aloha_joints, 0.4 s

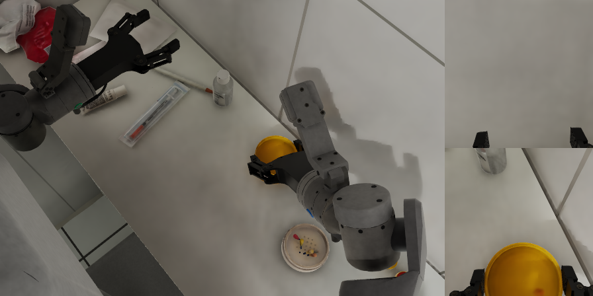R joints 28 43 -46 -106 24 44 36, 398 -19 56, 23 67 -71, 95 -32 0, 68. L joints 44 31 12 -128 -14 -13 27, 368 241 132, 100 2 0, 2 -100 0, 72. Camera 144 -191 699, 27 33 -90, 77 -64 0
[0.763, 0.546, 0.201, -2.229, -0.245, -0.221, 0.476, 0.99, 0.490, 0.750, -0.809, -1.855, 0.423, 0.767, 0.630, 0.93]

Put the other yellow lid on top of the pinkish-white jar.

[0.763, 0.546, 0.201, -2.229, -0.245, -0.221, 0.476, 1.00, 0.488, 0.738, -0.822, -1.836, 0.413, 0.757, 0.624, 0.81]
